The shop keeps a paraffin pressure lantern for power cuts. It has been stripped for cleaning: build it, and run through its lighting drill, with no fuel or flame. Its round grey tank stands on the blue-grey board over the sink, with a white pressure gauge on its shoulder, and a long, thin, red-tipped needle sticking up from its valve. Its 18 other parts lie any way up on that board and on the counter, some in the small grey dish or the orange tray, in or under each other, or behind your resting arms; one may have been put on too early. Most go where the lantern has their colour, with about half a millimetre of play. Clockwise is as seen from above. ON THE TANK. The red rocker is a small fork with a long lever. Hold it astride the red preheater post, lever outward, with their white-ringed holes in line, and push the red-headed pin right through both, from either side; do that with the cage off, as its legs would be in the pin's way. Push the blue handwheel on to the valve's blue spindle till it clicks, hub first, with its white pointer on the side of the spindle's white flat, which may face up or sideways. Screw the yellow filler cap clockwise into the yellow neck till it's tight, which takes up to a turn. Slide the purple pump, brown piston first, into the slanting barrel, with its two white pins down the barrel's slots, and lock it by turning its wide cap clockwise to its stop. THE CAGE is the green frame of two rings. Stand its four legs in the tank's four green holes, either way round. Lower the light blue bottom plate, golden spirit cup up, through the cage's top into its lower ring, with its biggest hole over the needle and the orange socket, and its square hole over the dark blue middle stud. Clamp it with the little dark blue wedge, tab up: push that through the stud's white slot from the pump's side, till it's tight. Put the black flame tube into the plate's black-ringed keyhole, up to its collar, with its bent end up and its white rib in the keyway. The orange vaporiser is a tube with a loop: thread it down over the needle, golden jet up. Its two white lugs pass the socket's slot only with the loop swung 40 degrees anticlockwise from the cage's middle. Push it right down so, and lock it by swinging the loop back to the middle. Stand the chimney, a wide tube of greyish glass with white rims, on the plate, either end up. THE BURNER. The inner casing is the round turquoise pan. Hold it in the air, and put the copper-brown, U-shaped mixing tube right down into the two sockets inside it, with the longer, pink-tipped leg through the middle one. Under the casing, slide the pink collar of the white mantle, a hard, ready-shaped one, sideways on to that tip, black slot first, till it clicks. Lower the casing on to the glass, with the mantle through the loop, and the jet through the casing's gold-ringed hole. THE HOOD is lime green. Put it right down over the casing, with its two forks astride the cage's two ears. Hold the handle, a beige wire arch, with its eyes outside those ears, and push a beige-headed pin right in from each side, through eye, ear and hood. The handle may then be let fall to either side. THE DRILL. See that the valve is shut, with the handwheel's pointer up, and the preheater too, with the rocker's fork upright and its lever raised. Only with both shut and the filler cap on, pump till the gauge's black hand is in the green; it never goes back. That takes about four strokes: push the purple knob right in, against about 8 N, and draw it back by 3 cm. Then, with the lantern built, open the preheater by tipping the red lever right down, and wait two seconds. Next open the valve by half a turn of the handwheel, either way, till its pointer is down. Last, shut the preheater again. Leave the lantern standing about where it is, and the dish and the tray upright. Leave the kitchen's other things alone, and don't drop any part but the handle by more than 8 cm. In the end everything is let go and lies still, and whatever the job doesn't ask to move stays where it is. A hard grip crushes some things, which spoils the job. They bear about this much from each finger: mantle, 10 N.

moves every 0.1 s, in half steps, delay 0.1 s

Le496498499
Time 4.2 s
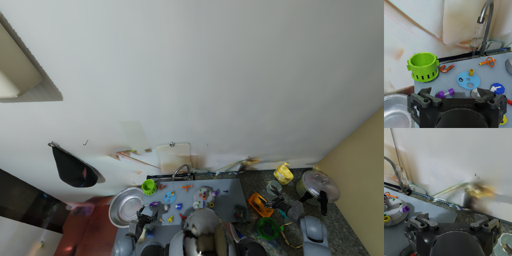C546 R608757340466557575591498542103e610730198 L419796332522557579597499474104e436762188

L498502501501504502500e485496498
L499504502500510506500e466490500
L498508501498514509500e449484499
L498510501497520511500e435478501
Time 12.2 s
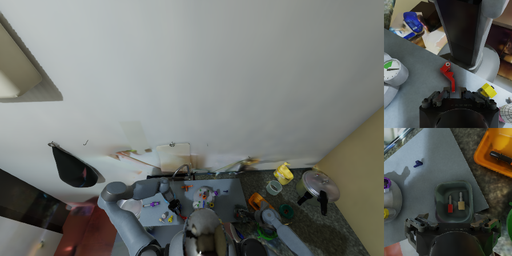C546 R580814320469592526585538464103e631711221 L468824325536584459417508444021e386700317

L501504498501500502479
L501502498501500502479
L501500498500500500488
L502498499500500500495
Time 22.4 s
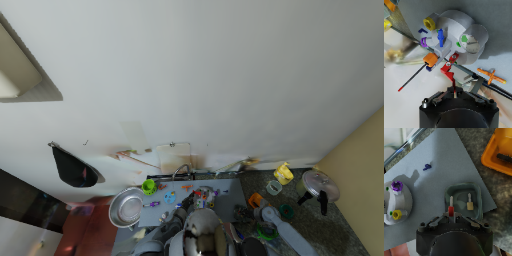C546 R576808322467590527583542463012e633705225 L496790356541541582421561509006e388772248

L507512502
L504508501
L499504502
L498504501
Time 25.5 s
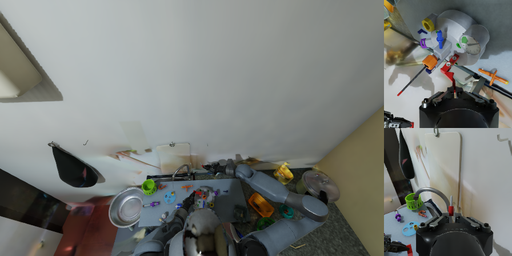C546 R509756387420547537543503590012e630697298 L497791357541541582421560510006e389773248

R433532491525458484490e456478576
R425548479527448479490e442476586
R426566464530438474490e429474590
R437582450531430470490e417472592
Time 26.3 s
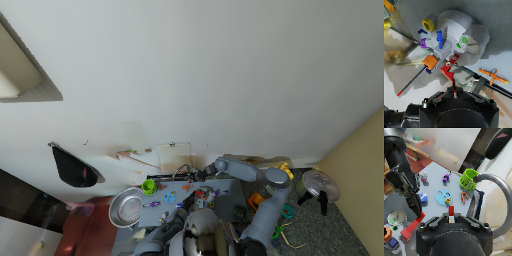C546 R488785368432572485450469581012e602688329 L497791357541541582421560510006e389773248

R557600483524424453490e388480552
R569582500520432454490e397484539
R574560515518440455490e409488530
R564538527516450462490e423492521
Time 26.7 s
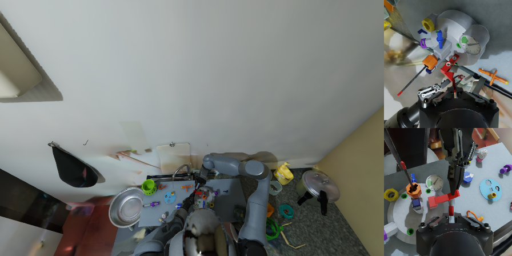C546 R500804363474592471408485536012e580685339 L497791357541541582421560510006e389773248

R548522527510464472490e443494513
R529510520506480484490e466496506
R514504511503492495490e488498502
R507502504
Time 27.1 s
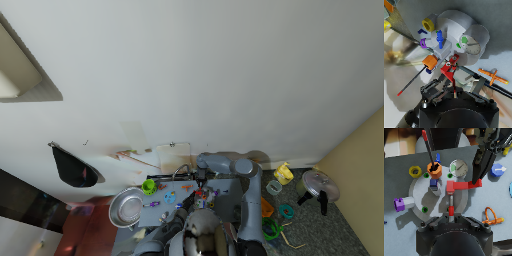C546 R508809367496596474401500513012e569684342 L497791357541541582421560510006e389773248

hold
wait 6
L498504499502498499495
L498510499
L500520494
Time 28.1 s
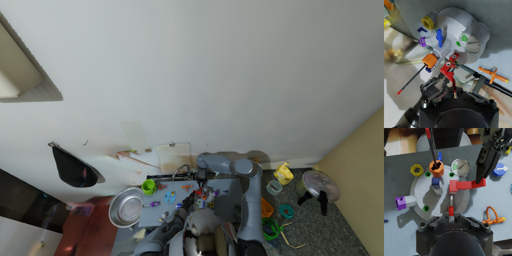C546 R509809368497596474401500513012e569684342 L496792357540540583421560510006e389773247

L499522496
L499522498
L501518498
L501514498
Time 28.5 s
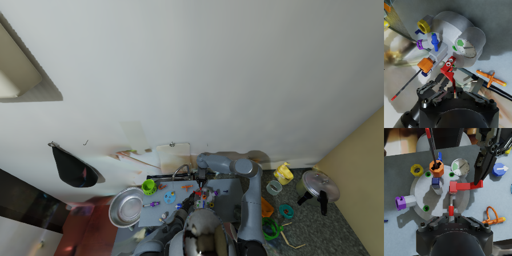C546 R509809368497596474401500513012e569684342 L496795357540540582421560510006e389772246

L501514498
L501514498
L501516498
L501512498
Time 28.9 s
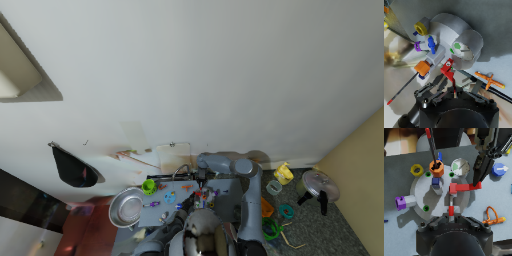C546 R509809368497596474401500513012e569684342 L496797357540540582421560510006e389772246

L501506498
L501504498
L501504498
L501504498
L501506498
L499504498
L499504498
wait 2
R498500501502500499490
L502504499499498502495
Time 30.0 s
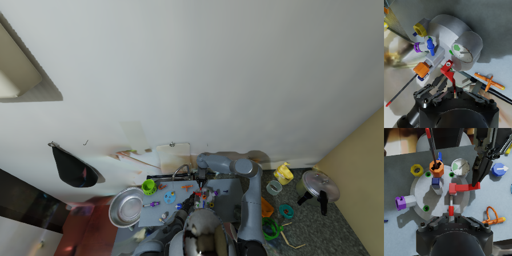C546 R509809368497597474401500513012e570684342 L496798357540540582421560510006e389773246

R498498499504498499490
Re523520501
R498498499504498499490e530526502
R494502495
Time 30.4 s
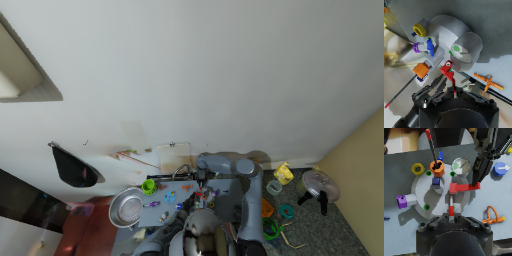C546 R509808368498597477401501511012e571685342 L496798357539540583420560509006e390773246

R494502495
R498502499
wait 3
R498500499
R499498496501498498490
R497498490
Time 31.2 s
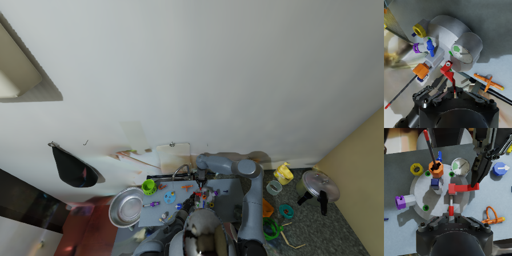C546 R508809368498597477401501511012e573687342 L496798357539541583420559509006e390773246

R496498487e515514500
R498498486e521520500
R497500484
R499500482
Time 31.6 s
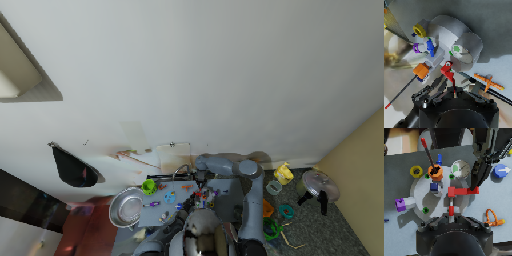C546 R508808366499598478401502511012e575688342 L496798357539541583420559509006e390773246

R498500480
R497502476
R496502474e510512499
R496502474e513516500
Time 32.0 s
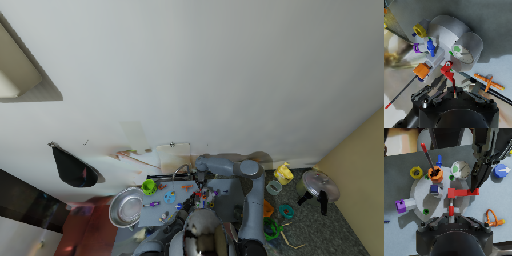C546 R508808365499598480401502511012e576689342 L496798356539540583420560509006e390773246

R496504472
R497502484
R498502486
R498502488
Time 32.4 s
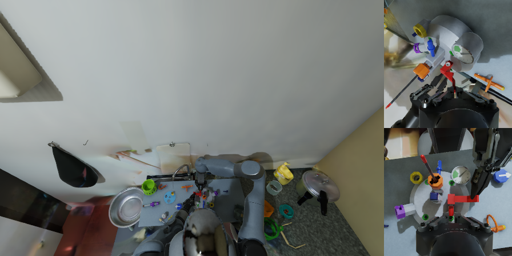C546 R507808362499598478401502511012e577690342 L496798356539540583420560509006e390773246

R499502490
R500502492
R498502492
R497502490
R500502492
R500502492
R498502492
R498502492
R498502492
R498502492
R498502492
R498502492
R498502492
R498502492
R498502492 L500500500500500500514
R498502492 L500500500500500500509
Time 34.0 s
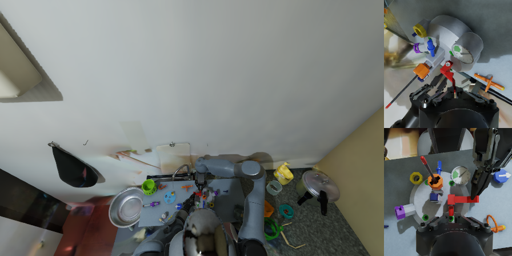C546 R507808361499598478401501511012e578690341 L496798357539541583420559509007e390773246

R499502496 L502498499502500499506
L504490501
L506492500
L504494499
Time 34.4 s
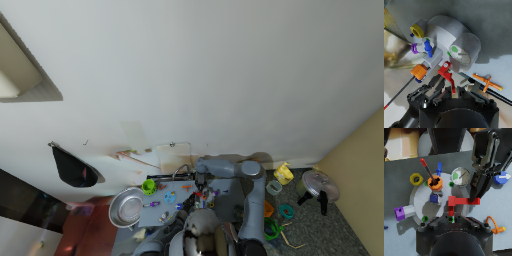C546 R507808361499598478401501511012e578690342 L496799357539541583420559508014e390773246

L502494499
L502496499
hold
hold
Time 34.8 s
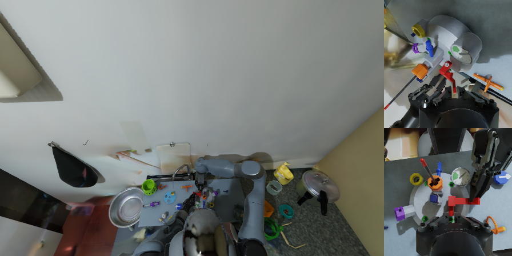C546 R507808361499598478401501511012e578690342 L496799357539540583420559509014e390773246

R499500498
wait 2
R499500496
R499500496
R499500496
R499500496
R499500496
R499500496
R499500496
R499500496
R499500496
R499500496
R499500496
R499500496
R499500496
R499500496
R499500498
R500500500
R500500500500500500514
R500500500500500500508
R500500500500500500506
R503496510
R503496511
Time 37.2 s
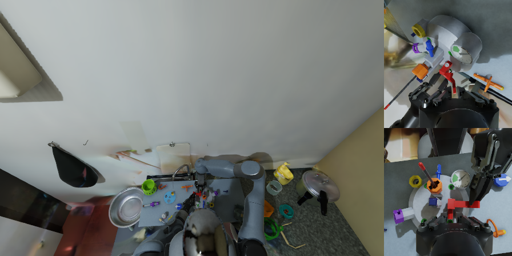C546 R507809359499597477401501510020e577690342 L496799357539540583420559509014e390773246

R503496511
R503478511
R501462510
R498450513
R500448515
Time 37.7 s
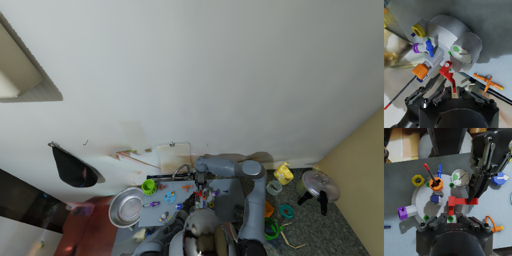C546 R507804361499597477401502511020e578688341 L496799357539540583420559509014e390773246

R500466513
R498488509
hold
hold
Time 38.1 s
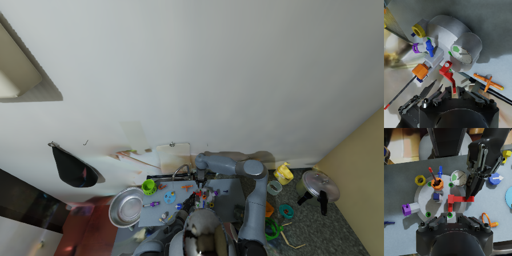C546 R507798363499597478401501511020e579684340 L496799357539540583420559509014e390773246

R513498502500504500500e509496495
R550492506496516499500e531484484
R598484508491534498500e561470467
R638476509487548500500e588460446
R656470499483560505500e607458426
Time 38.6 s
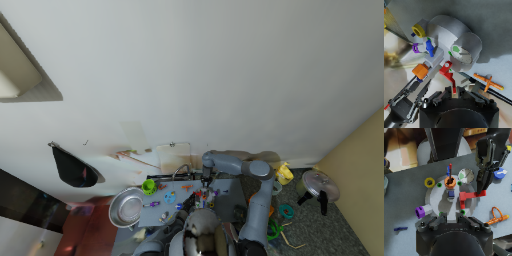C546 R521796363495596473404502527020e588681334 L496799357539540583420559509014e390773246

R659464486481572514500e618462406
R646464471480578523500e622472386
R621464459478580532500e619490374
R594468457478580538500e609508369
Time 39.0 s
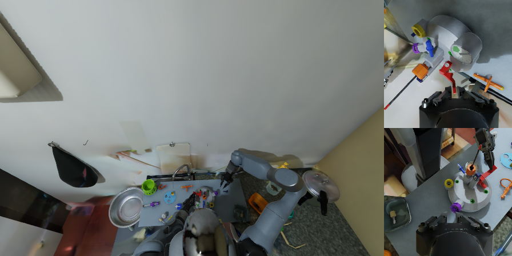C546 R550789359466589469431499572020e611675315 L496799357539540583420559509014e390773246

R565472460480576544500e596526369
R540476465483570549500e580542378
R520480475485560548500e563550391
R506482484487548541500e545552413
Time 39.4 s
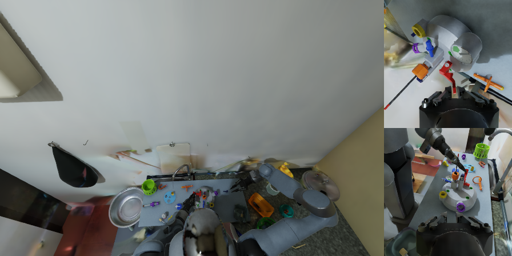C546 R562783352427567487479496598020e630680290 L496799357539540583420559509014e390773246

R500486492491536532500e529542437
R498492494494520521500e516526464
R499496498498508509500e506512486
hold
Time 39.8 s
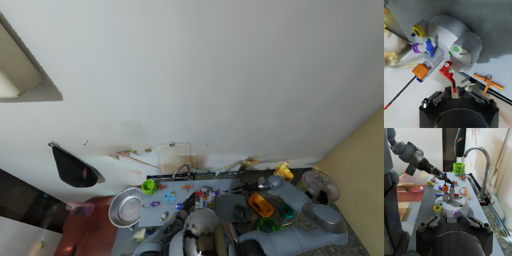C546 R562781350413550501501501600020e636688278 L496799357539540583420559509014e390773246

hold
hold
hold
L489488476
L478476454
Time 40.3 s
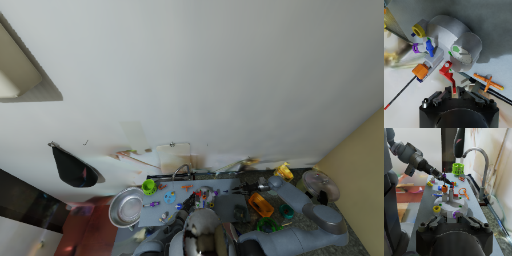C546 R562780350413550501502500600020e636688278 L496798356539540583420559509014e389772245

L474488441489504497500
L476504440481508493500
L474520443476512489533
L475534445469514488533
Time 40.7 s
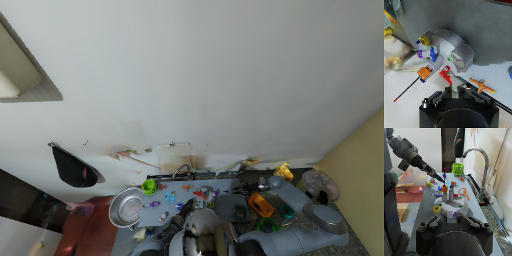C546 R562780350413550501502500600020e636688278 L492798344544546577423564506019e380761241

L472538450468514491524
L476536449467514489508
L474538447467514489500
L470544448467512489500
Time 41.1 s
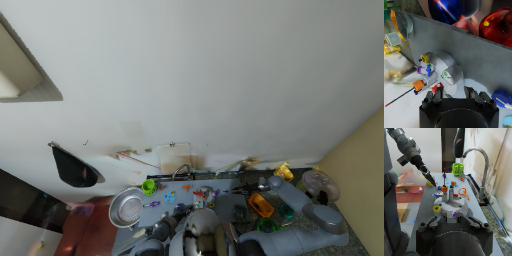C546 R562780350413550501502500600020e636688278 L487806330559559555431572496047e368741243

L466544450467510489500
L464544450467508489500
L460536458469496486500
L455530461471486486500
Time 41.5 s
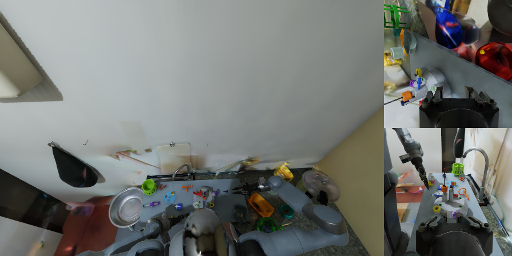C546 R562780350413550501502500600020e636688278 L483812321567563539438577484048e363727245

L453522470475478487500
L454514478478472488500
L458510479480472489500
L461508476480472489500
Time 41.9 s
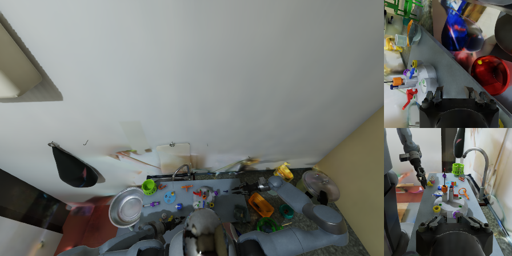C546 R562780350413550501502500600020e636688278 L473815315567562541454578458048e361712251

L461508474479470487500
L463506474479470487500
L463506476479472487500
L466504479481472485500
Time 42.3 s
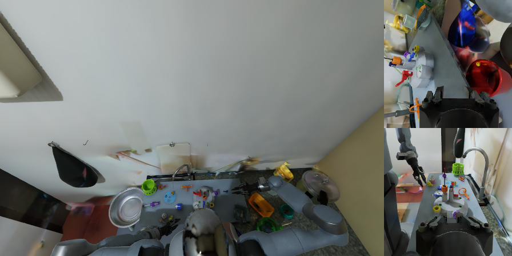C546 R562780350413550501502500600020e636688278 L467816312564561547471575441048e361703256

L470504482481470485500
L470506484481470485500
L477502486485472484500
L478502488485472484500
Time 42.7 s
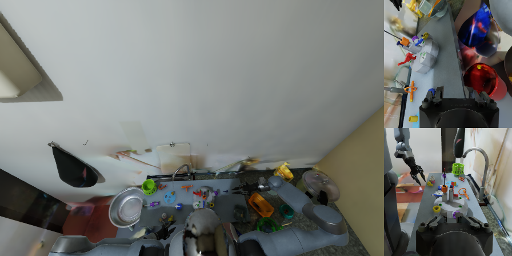C546 R562780350413550501502500600020e636688278 L461815309560559553498568427048e361698260

L478504488484470482500
L478502490485470484500
L480504489485470484500
L484500490486470481500
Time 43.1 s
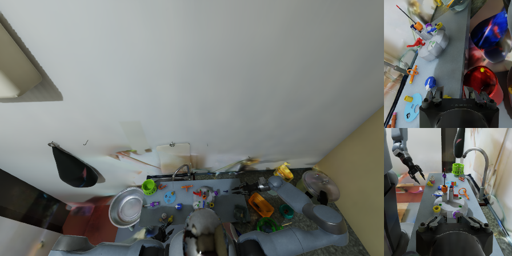C546 R562780350413550501502500600020e636688278 L457816307556558559521559422048e361699260

L484500488485470479500
L483500491484470480500e500504506
L481502493486470481500
L486498494488470481500
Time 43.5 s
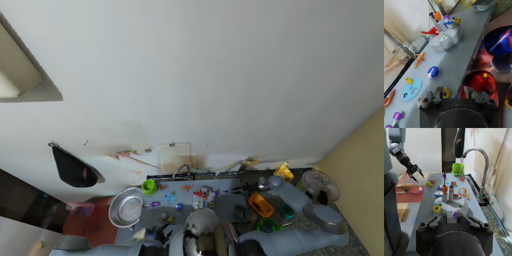C546 R562780350413550501502500600020e636688278 L453815306550557565546546424048e361700260

L486500496487470479500
L489500497487470479500
L487500500490468480500
L489500499490468480500
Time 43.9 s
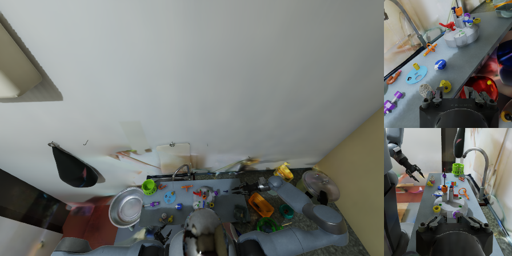C546 R562780350413550501502500600020e636688278 L450815306543556571568531434048e361703258

L491500498489470478500
L492498500491470478500
L490498501489470478500
L489500499489470478500
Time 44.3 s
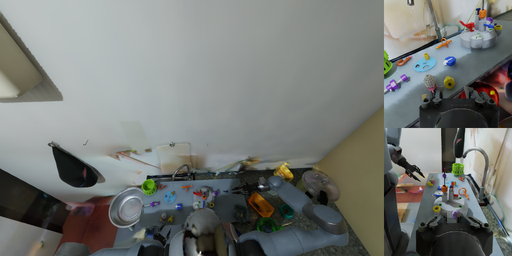C546 R562780350413550501502500600020e636688278 L448815306535555576585515450048e361707254

L495502506493478485500
L500506506495488491500
L502504512498492494500
L501502516500492494500
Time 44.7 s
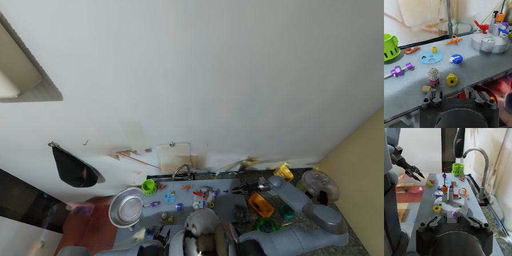C546 R562780350413550501502500600020e636688278 L447816306529556577592504462048e361710251

L501504516500492494500
L499504517499492496500
L498502513
L501496510
